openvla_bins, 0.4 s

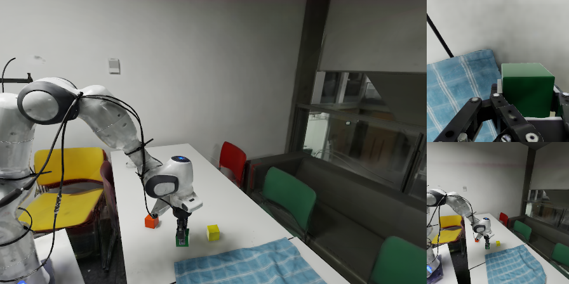R -122 385 900, -2 95 30, -1 -30 95, 50. Camera 749, 4 -95 -31

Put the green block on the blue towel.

160 145 99 128 127 128 31
